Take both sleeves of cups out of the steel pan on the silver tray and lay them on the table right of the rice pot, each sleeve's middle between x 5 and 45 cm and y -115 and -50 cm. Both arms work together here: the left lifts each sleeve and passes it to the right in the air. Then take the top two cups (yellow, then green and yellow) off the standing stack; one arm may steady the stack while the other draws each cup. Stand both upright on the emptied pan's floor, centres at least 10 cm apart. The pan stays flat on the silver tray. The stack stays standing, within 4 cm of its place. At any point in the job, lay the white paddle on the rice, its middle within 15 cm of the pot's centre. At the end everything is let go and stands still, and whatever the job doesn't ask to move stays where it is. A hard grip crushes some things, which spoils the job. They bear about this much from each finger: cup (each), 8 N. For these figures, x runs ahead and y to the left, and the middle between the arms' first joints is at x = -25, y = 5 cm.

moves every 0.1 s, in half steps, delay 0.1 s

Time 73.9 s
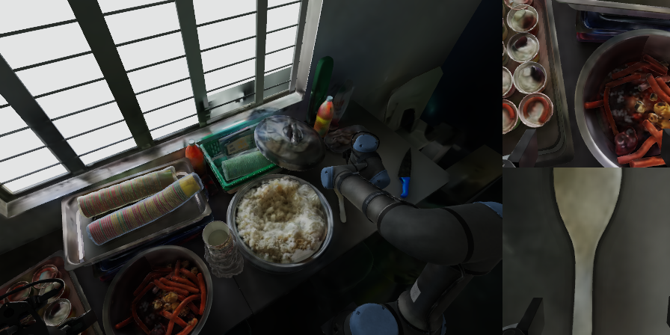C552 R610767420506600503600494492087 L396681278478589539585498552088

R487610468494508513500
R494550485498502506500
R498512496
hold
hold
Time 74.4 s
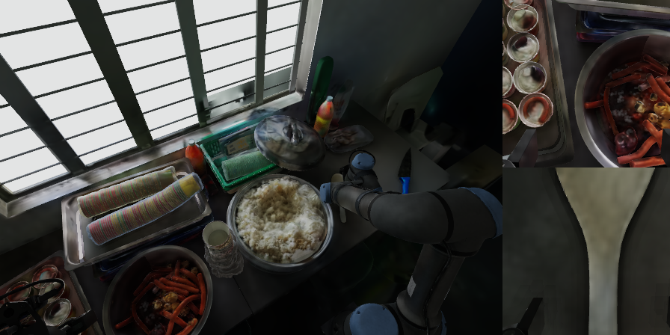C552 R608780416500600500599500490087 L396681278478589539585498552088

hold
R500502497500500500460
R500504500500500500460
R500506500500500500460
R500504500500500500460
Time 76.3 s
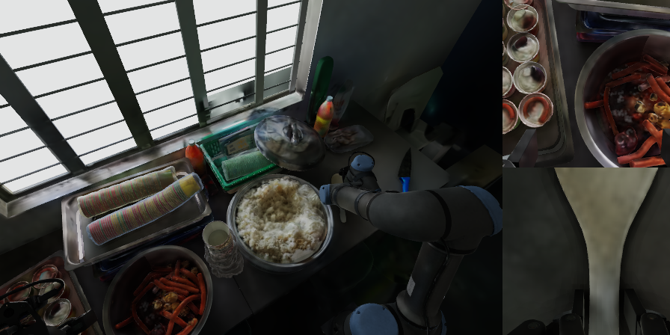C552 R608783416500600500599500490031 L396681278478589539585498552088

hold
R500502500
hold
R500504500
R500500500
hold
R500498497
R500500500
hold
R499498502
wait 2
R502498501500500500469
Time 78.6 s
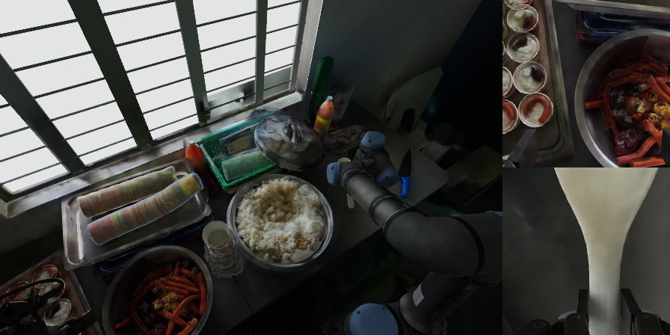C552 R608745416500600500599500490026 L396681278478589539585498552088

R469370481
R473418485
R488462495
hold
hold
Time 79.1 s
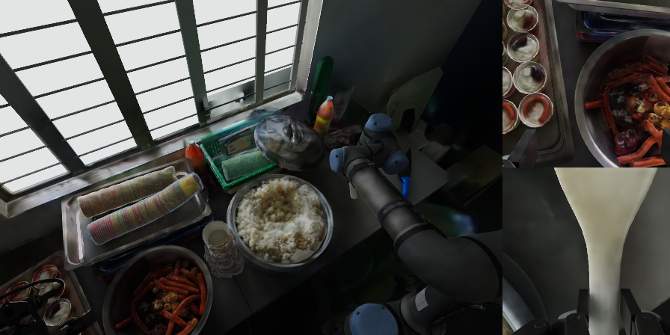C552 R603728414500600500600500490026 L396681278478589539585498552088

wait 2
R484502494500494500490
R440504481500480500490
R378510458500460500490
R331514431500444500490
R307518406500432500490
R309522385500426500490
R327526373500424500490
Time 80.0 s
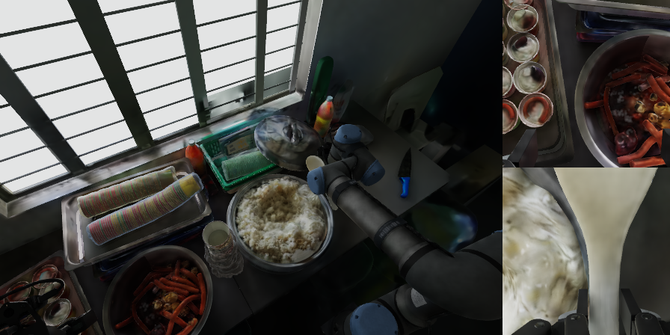C552 R568732398500600500595500532026 L396681278478589539585498552088

R358526376500432500490
R394522396500444500490
R437514432502464501490
R473508467502484501490
R495502491
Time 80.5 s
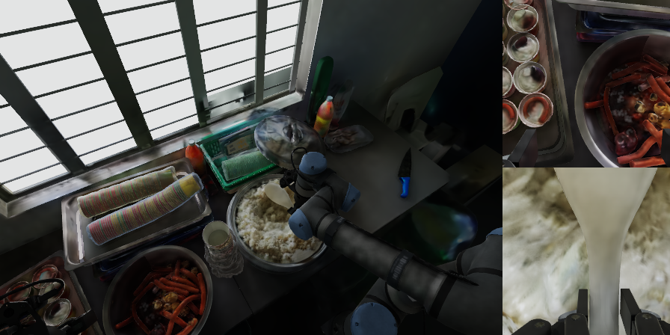C552 R546736378500600500575500566026 L396681278478589539585498552088

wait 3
R500502500
R500504500
R500506500
R500508500
R500508500
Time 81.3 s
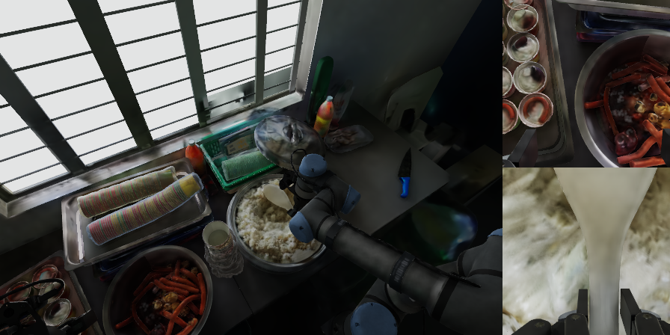C552 R546737377500600500576500565026 L396681278478589539585498552088

R500508500
R500506500
R500506500
R500506500
R500508500
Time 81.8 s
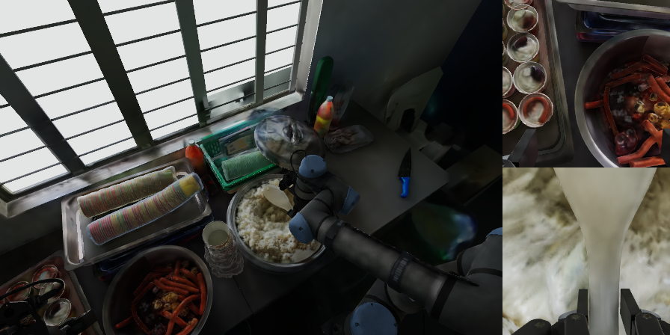C552 R546738377500600500576500565026 L396681278478589539585498552088

R500508500
R500508500
R500506500
R500506500
R500500500
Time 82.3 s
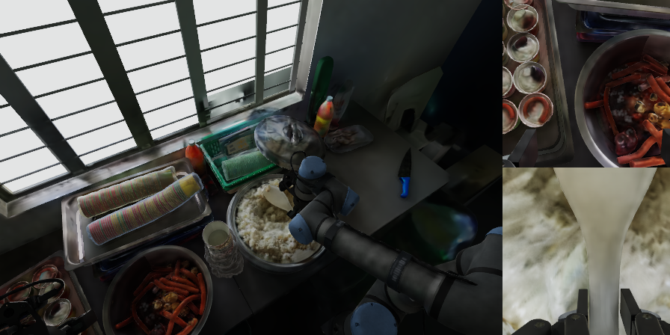C552 R546739377500600500576500565026 L396681278478589539585498552088

hold
hold
hold
R500500500500500500523
R500500500500500500523
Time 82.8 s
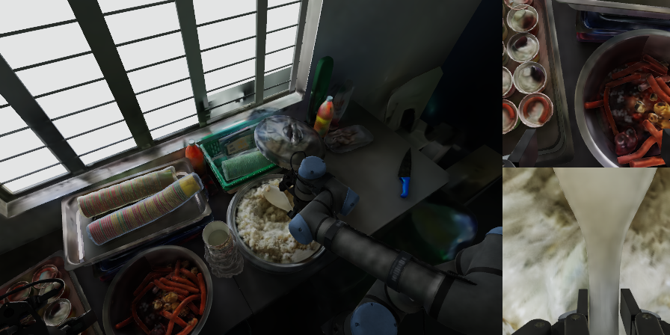C552 R546739377500600500576500565026 L396681278478589539585498552088

R500484500500500500523
R500470500500500500516
R499440502500500500511
R499422502500500500508
R499418502502500501539
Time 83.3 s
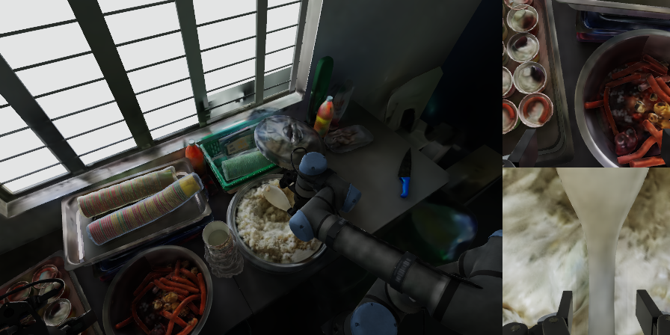C552 R546730378500600500576500565056 L396681278478589539585498552088

R500430500500500500532
R501462498500500500531
R500484500500500500519
R501502498500500500507
hold
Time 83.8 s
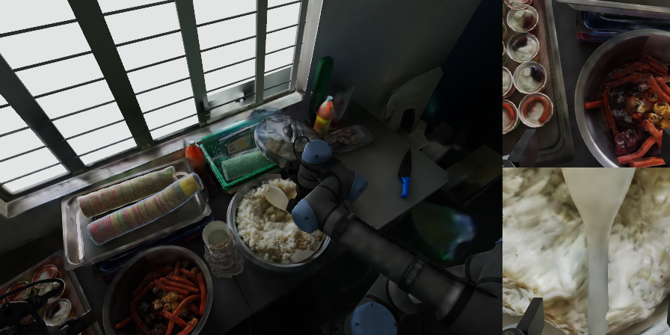C552 R546721377500600501576500565087 L396681278478589539585498552088

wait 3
L497498503500502500500
L490494512497508500500
L478488526493518502500
L465484541489530501500
L454482561487540503500
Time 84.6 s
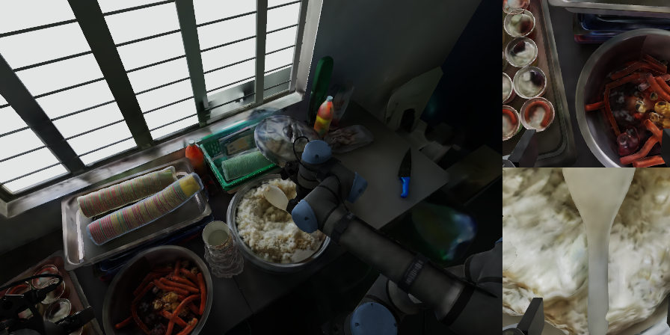C552 R546721377500600500576500565087 L392679281481591538590501544088

L446486580485548503500
L439496601483554504500
L435508621481560505500
L439524642481566505500
L448540662478570505500
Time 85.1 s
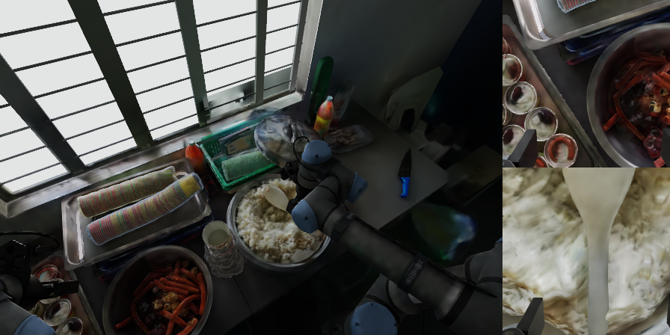C552 R546721377500600500576500565087 L379679305493595531600507502088

L459560677481572505500
L474580690481572505500
L492600694481572505500
L510612696481570505500
L528622688483568504500
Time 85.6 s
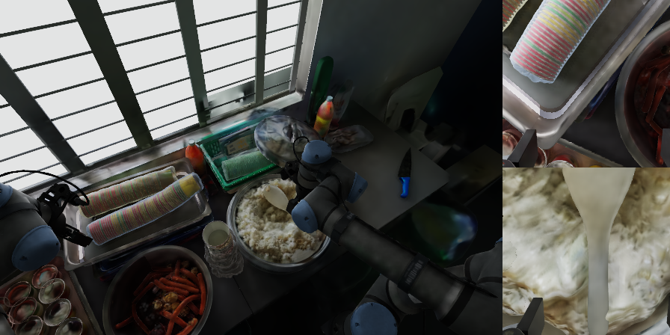C552 R546721377500600500576500565087 L374696347503599517585507447088

L542626674485564503500
L553626651486558504500
L556616630487550503500
L555602603490540502500
L544578578493530502500
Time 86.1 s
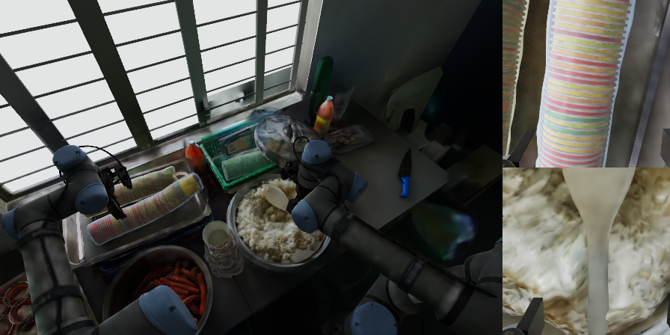C552 R546721377500600500576500565087 L386724382505600504552501415088

L530550546494518501500
L512522520497508500500
L503506503
hold
hold
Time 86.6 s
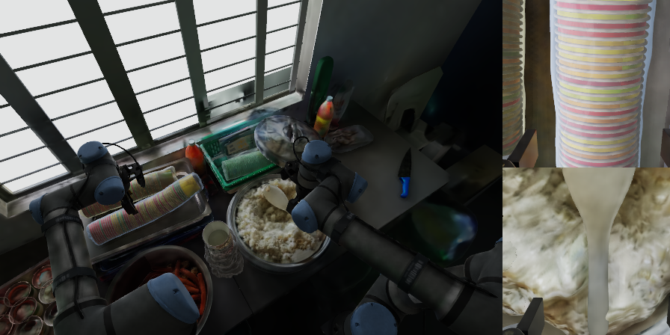C552 R546721377500600500576500565087 L388729386505600502548499412088

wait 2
L502510501
L504520501
L506528502
L506528502
L506528502
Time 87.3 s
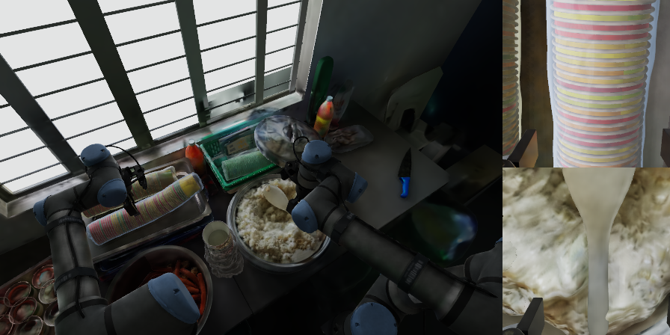C552 R546721377500600500576500565087 L389732386505600502547500412088

L504530501
L504532501
L503532500
L503534500499498502500
L503534500
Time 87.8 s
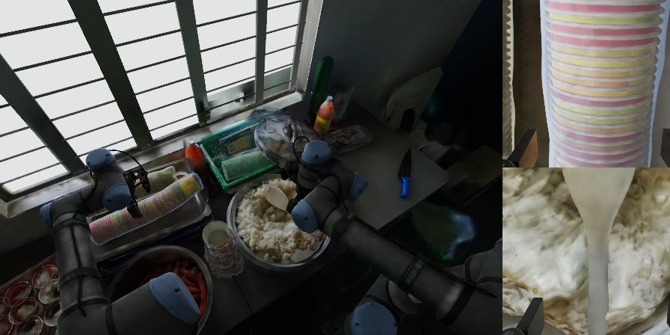C552 R546721377500600500576500565087 L390738386505600502548500412088

L502532501
L502532501
L502532501
L502534501
L502534501
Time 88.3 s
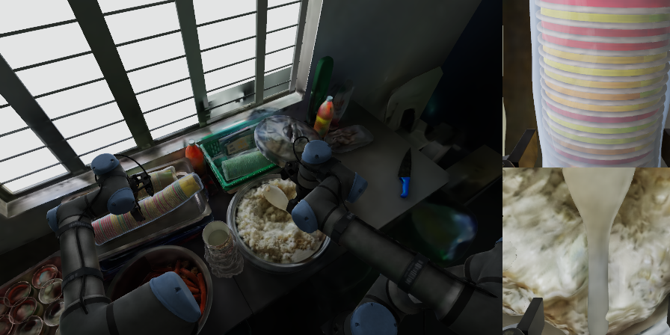C552 R546721377500600500576500565087 L390744386504600502548500412088

L502532501
L500520500
L501512498
L501504498500500500460
L501504498500500500460
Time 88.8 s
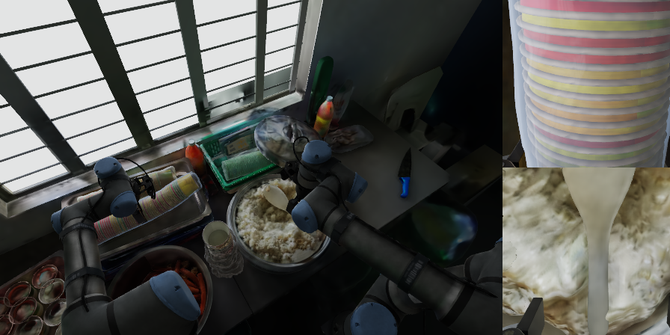C552 R546721377500600500576500565087 L391748386504600502548500412086

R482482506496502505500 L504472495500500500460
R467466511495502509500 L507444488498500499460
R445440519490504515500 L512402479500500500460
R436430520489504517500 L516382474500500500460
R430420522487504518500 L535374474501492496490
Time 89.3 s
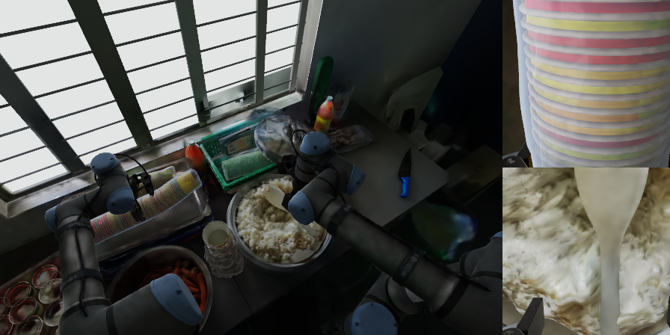C552 R538713380492600495577509564087 L393735383504600502548499412080

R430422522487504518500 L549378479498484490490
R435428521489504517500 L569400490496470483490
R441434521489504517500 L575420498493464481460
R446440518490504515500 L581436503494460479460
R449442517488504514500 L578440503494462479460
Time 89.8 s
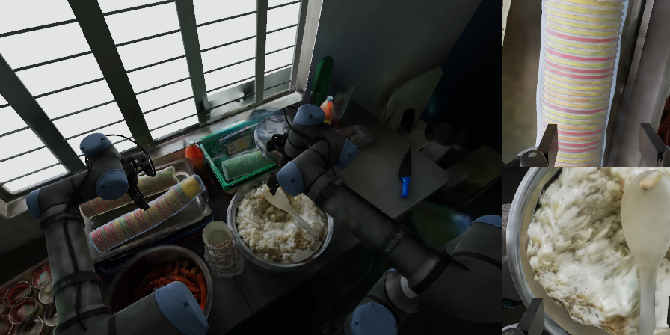C552 R524698384479597486576525560087 L407713381516599500565490425054

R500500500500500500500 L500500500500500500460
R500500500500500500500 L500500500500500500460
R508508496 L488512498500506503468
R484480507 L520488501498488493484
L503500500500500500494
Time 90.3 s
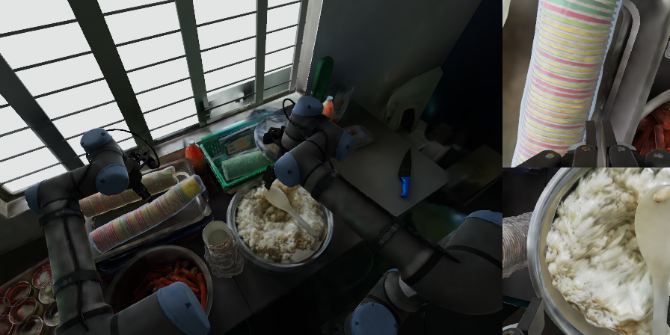C552 R522695385477596485576527559087 L410711381519598500569487428001

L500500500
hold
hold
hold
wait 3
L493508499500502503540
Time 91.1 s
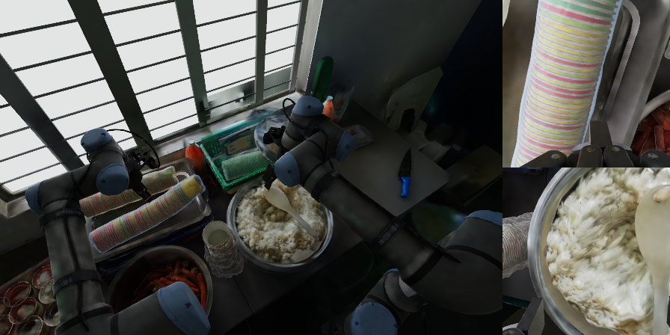C552 R522695385477596485576527559087 L410712381519598500569487429000

L483516499502506504540
L476524498502508507540
L476526498501508506540
L477526499501508506540
L484518500502506504540
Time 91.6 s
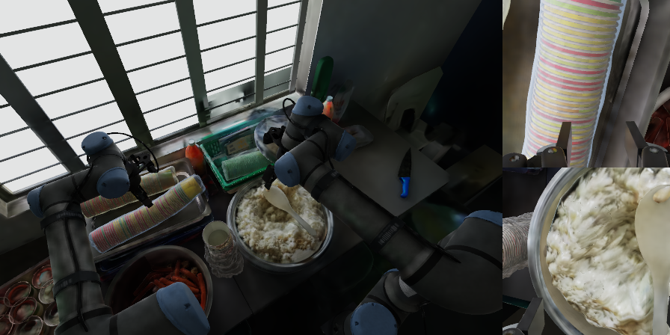C552 R522695385477596485576527559087 L406715381515599500565490425054

L483524499501506506534
L481524497501506506520
L478524498501508506507
L478524498501508506500
L481522497501506506500
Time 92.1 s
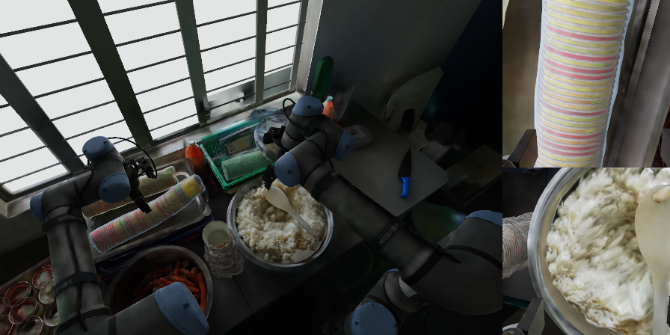C552 R522695385477596485576527559087 L402720380511599500562494421088

L483522499501506506500
L486520498502504504500
L484514500502504504500
L486514498500504503500
L490510499
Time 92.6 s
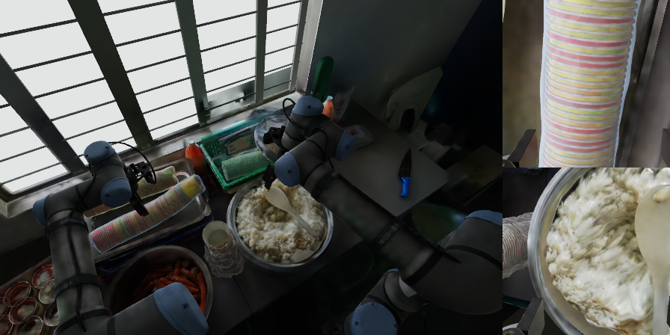C552 R522695385477596485576527559087 L399723380507600501559496419088

L491514498499504502500
L490516499500502503500
L490516499500504503500
L492514501
L493510499499502502500
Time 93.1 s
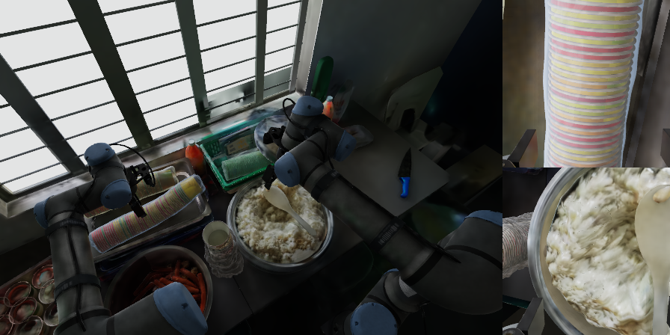C552 R522695385477596485576527559087 L397725380506600501557498418088

L493512499499502502500
L493514499
L494514501500502503500
L494512498
L496512499
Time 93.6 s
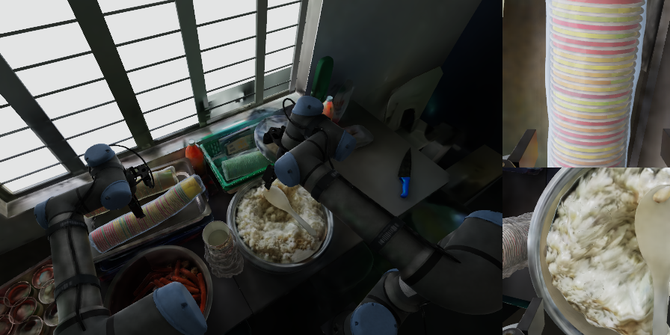C552 R522695385477596485576527559087 L396727380504600501556499417088

L496504499500502500500
L494504501
L494506501499502502500
L497508500
L496510499500502503500
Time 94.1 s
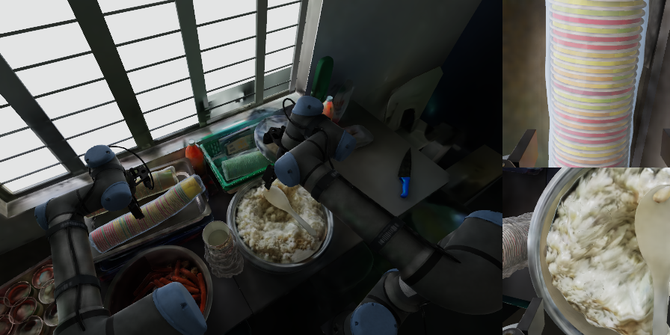C552 R522695385477596485576527559087 L395727380503600501555499416088

L496510499
L496510499
L494504501
L496506499500502500500
L497504500
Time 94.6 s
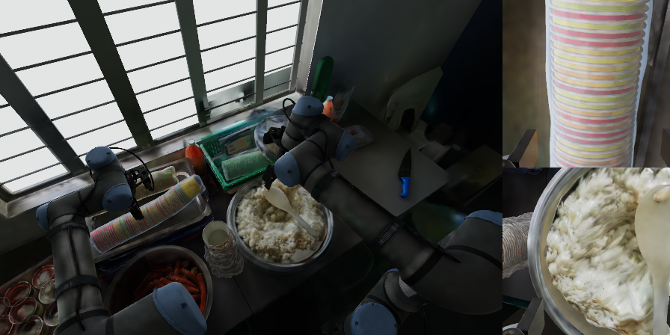C552 R522695385477596485576527559087 L394729380503600501554500416088

L497504500
L500504500
L500506500
L500506500
hold
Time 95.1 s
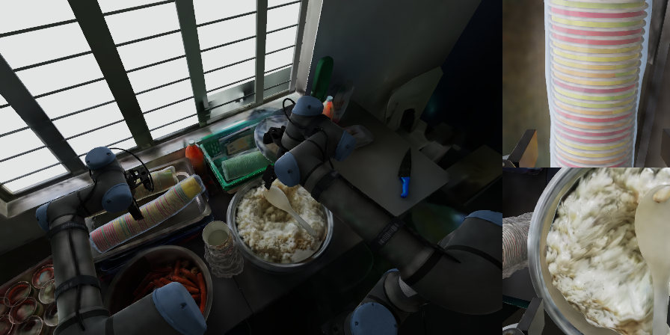C552 R522695385477596485576527559087 L394729380503600501554499416088

hold
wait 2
L500510500
L500520503
L502528501501502498500
L503530503
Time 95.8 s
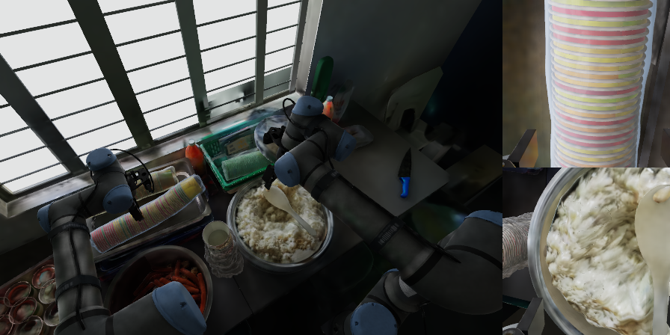C552 R522695385477596485576527559087 L394732380503600502554500416088

L503530503503504497500
L500528503
L502530501
L503530500
L503530500
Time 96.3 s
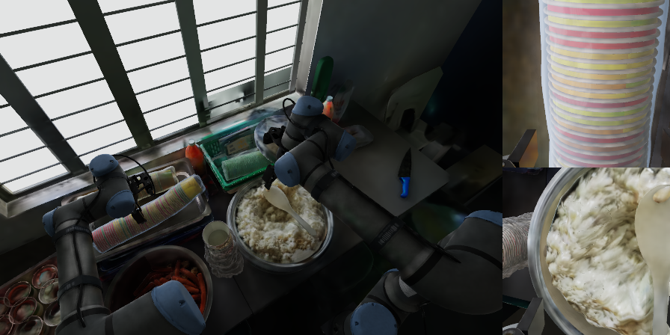C552 R522695385477596485576527559087 L394738381504600503552500415088

L503530500500502497500
L503530500
L503530500
L501530498
L502530501
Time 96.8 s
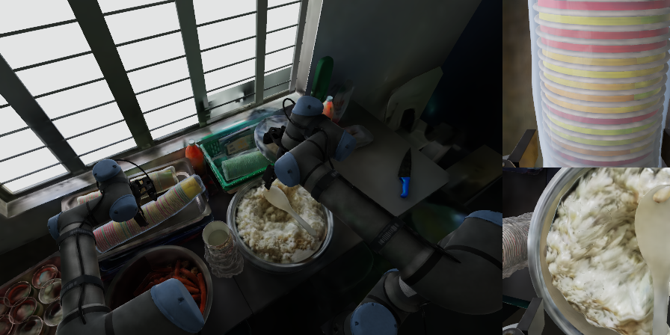C552 R522695385477596485576527559087 L395744381505600503551500414088

L503528500
L503526500
L501516498
L500508500
L501502498500500500460
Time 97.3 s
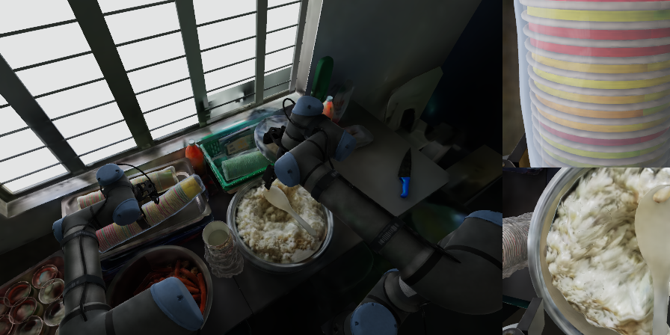C552 R522695385477596485576527559087 L395749381505600503551500414088

L501500498500500500460
L501488498500500500460
L501476498500500500460
L501466498500500500460
L499458502500500500460
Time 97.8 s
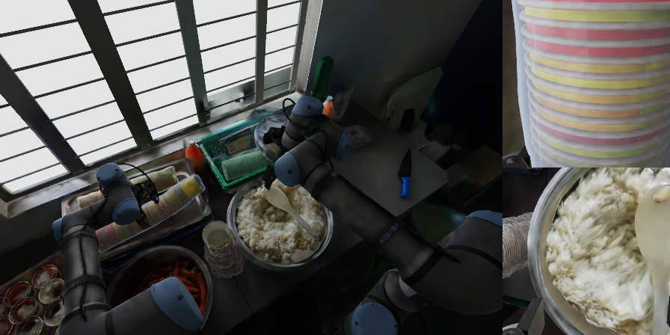C552 R522695385477596485576527559087 L395747381505600503551499414079

L500460500500500500460
L502460501
L501464498
L500458503
L500458500
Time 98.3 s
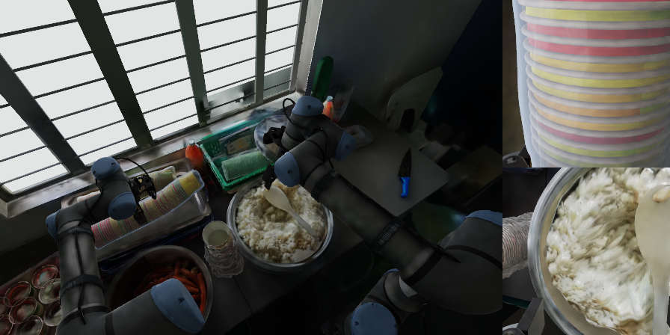C552 R522695385477596485576527559087 L395740381506600502551499414079

L500458500
L501460498
L502458501
L502462501
L506464499500496500490
